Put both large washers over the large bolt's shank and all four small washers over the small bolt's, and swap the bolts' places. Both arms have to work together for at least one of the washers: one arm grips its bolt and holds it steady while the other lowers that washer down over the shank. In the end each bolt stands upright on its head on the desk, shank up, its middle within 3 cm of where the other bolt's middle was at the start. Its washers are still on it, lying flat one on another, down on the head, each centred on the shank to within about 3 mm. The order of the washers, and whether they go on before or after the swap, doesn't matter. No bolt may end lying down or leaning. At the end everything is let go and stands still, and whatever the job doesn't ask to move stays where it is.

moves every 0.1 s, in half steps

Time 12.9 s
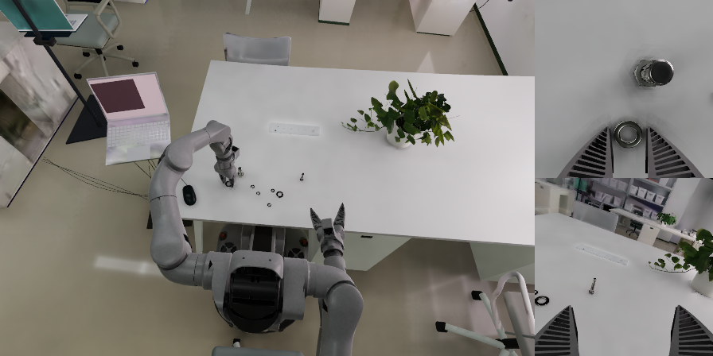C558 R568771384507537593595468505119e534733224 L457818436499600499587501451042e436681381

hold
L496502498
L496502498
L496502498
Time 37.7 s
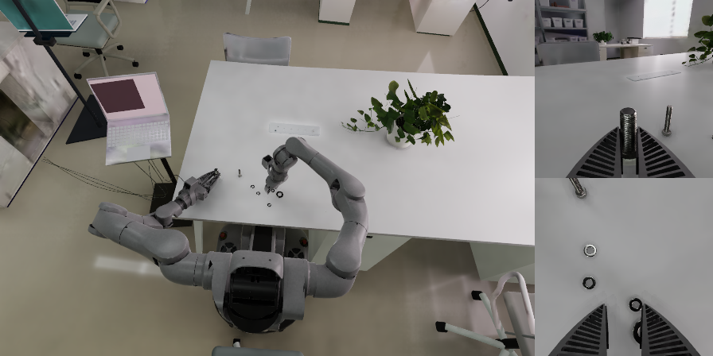C558 R512810425489599510579502561041e571723366 L444803443553527580584500445018e382708350

R542486503491508487500
R540498491489506488500
R539498492489504488500
R529494496492504491500
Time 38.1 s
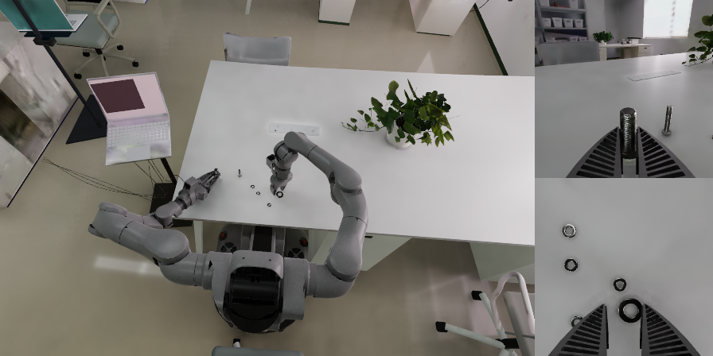C558 R520811422498600502581501558041e569715369 L444803443553527580584500445018e382708350

R518492500495502494500
R510502499
R504506504
R507512505e501478504
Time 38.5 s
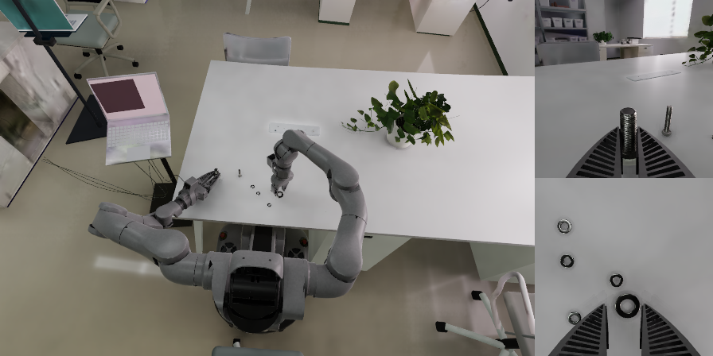C558 R521812421499600499582501558041e568712370 L444803443553527580584500445018e382708350

R504514502e504474504
R502502514
R501504510
R505510503
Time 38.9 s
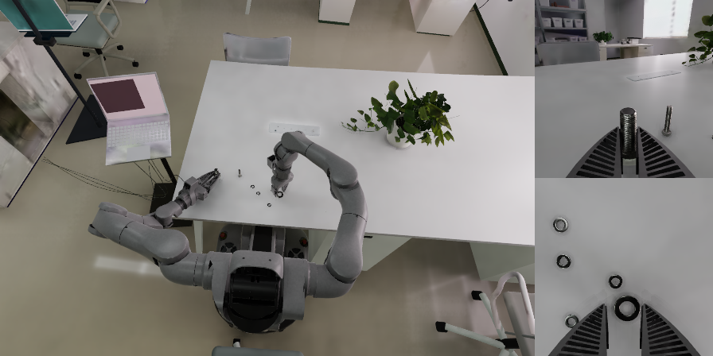C558 R521813422499600500582501558041e569709371 L444803443553527580584500445018e382708350

R504508502e500482503
R504506499e500480503
R495492507
R496494504
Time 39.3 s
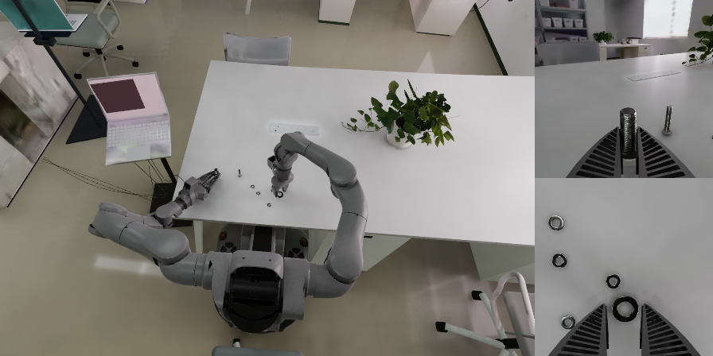C558 R522814422499600500582500558041e569708371 L444803443553527580584500445018e382708350

hold
hold
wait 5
R503504500
R504508499
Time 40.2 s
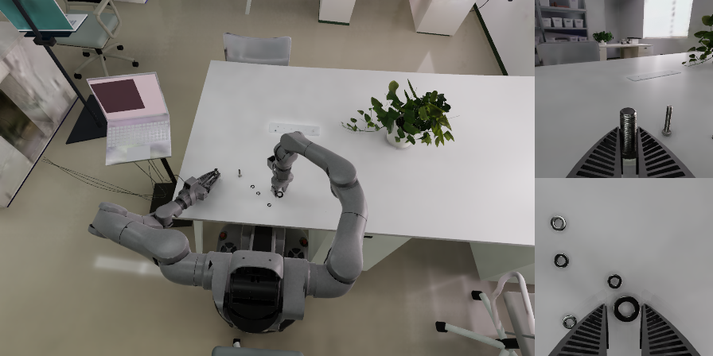C558 R521814422499600500582501558041e569707371 L444803443553527580584500445018e382708350

R506508500
R506508500e498478504
R504508499e498472504
R491494508
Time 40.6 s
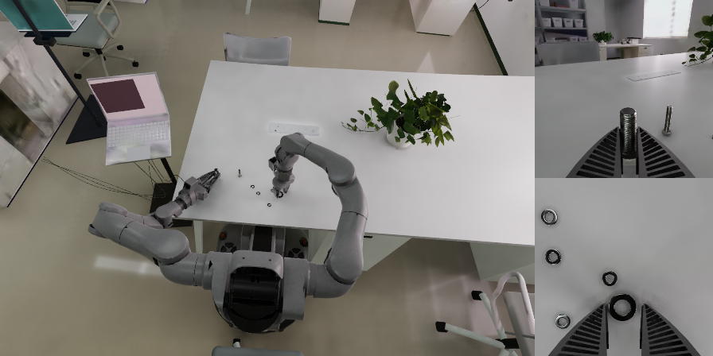C558 R523816422500600500582500558041e569705371 L444803443553527580584500445018e382708350

R491496505
R496502498
R499504499e496482504
R499506499e494478502
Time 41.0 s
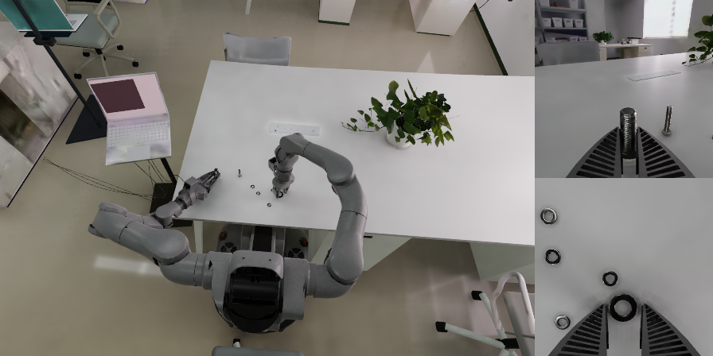C558 R523817422500600500582500557041e569703371 L444803443553527580584500445018e382708350

R494500505
R493502504
R497506500
R500508500
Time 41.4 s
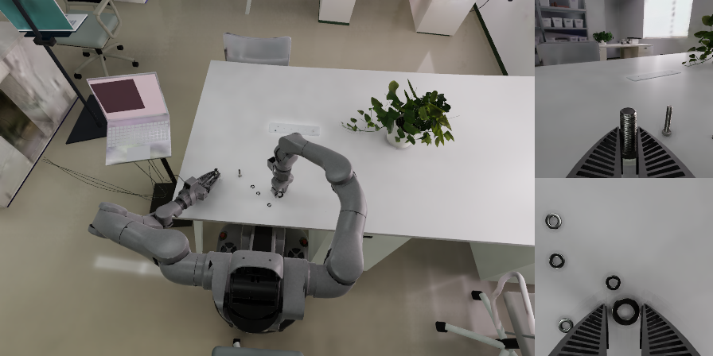C558 R522816422499600500582501558041e568701372 L444803443553527580584500445018e382708350

R503506500e494488502
R503506500e494488502
hold
hold
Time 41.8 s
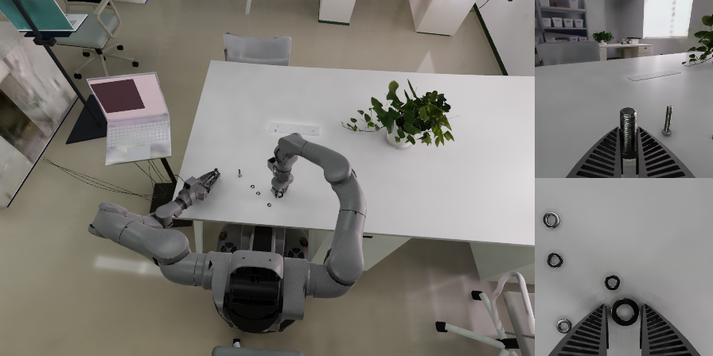C558 R522817422499600500582501558041e568700372 L444803443553527580584500445018e382708350

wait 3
R500504500
R500504500
R501504501
R500504500
R500504500
R500504500
R501504501
R500504500
R500504500
R501504501
R501504501
R500504500
hold
R500504500
R501502501
R500500500
R500502500501500499491
R500502500501500499491
R500502500500500500495
hold
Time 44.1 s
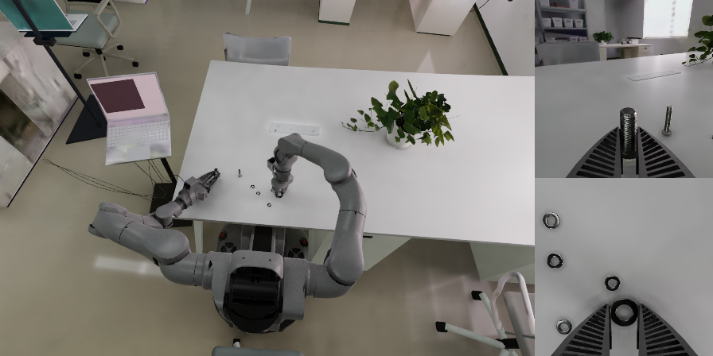C558 R522817422499600501582500558033e568700372 L444803443553527580584500445018e382708350

hold
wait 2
R503504500
R503504500500500500494
R503504500500500500494e494490502
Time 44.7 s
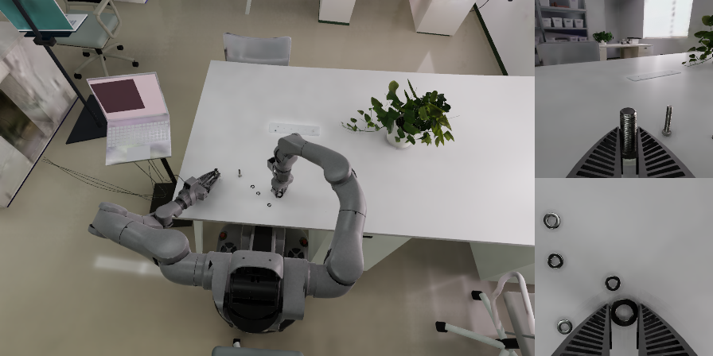C558 R522817422499600500582501557033e568700372 L444803443553527580584500445018e382708350

R501500499500500500495e494490502
R501500501500500497505
hold
hold
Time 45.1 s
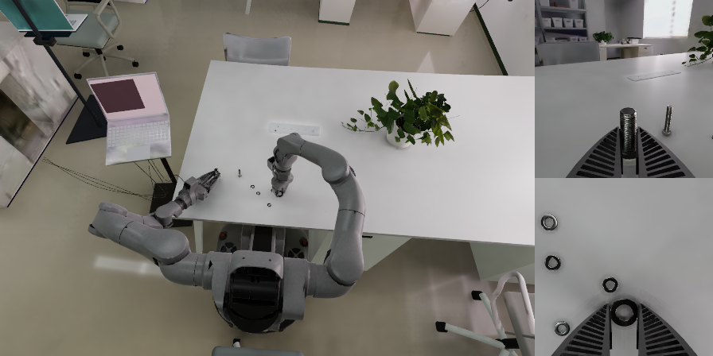C558 R522817423500600501582499558033e567698372 L444803443553527580584500445018e382708350

R499502493
R499502496
hold
hold
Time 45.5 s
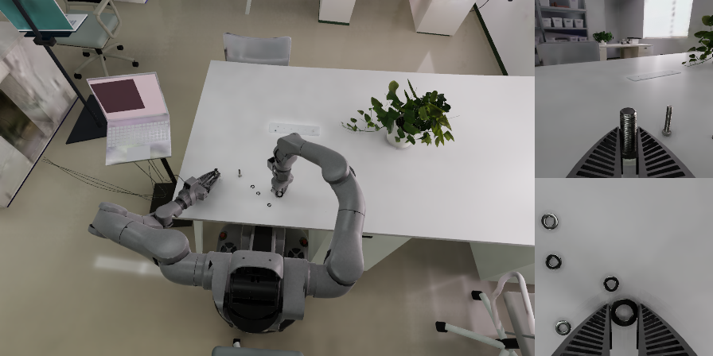C558 R522817423500600501582500557033e567699372 L444803443553527580584500445018e382708350

hold
hold
R501492499 L522504491500502500490
R503482500 L544506483500504500490
R508470503 L564508473501508499490
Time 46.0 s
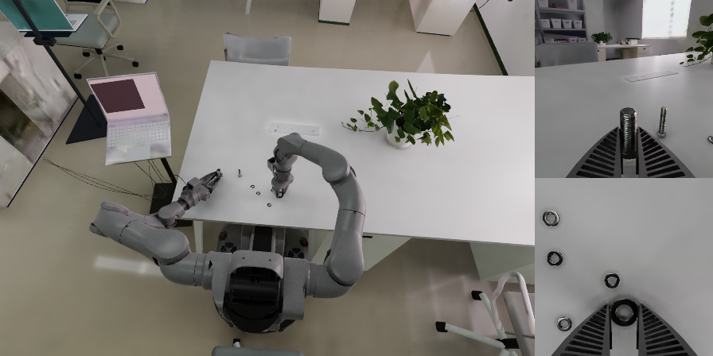C558 R523816422501600500582500557033e567698372 L448803441554527580583501444018e383709351

R513462512501498501500 L570512470500510500490
R530456524501492501500 L578512468499510499490
R546452537503488500500e511460498 L584512468499510499490
R554448543501490501500e513454497 L590514471500512500490
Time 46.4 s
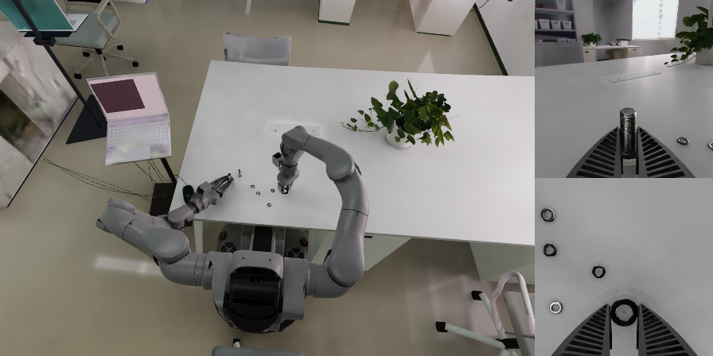C558 R530809425500600499578501562033e570693372 L463805436558526577580501439018e387711355

R564444548503490500500 L594512476499512501490
R558444547503490500500 L595510483497512500490e518514514
R561448542503490500500 L593508490499512499490e518516514
R558452542503490500500 L581516489499510501490
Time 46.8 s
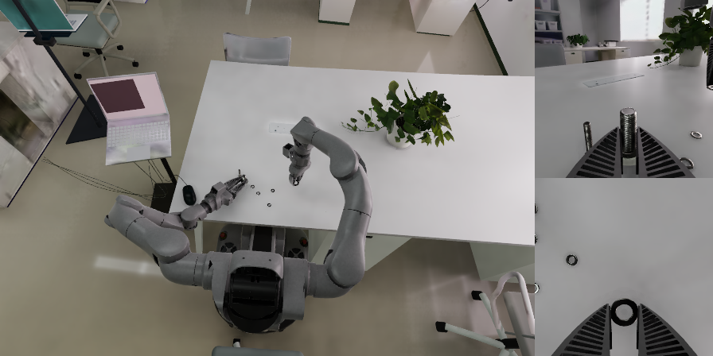C558 R542800432500600499573501568033e572687371 L480805435564526573575500434018e391714359

R554454543503490500500 L580518491497510503490
R543458537503492500500 L571506499499510501490
R534464532503492500500 L558506502500508500490
R524472527503494500500 L541504504
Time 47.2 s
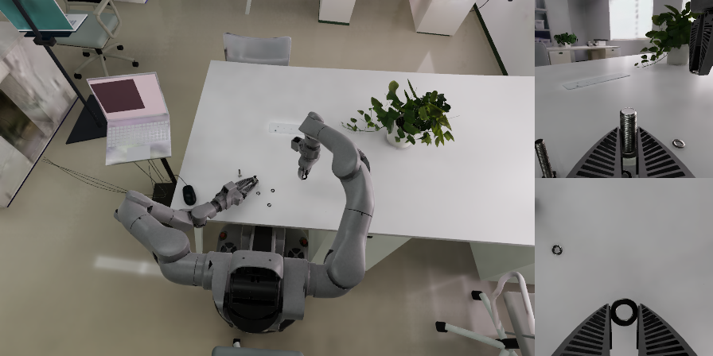C558 R551794437500600499570501572033e574683370 L493806435568526569571501430018e396715363

R517478522 L530506500499504501490e506508500
R513482518 L520506501e500506497
R512484516504496499500e500484497 L513510497
R508488512e500484497 L529510496499504501490
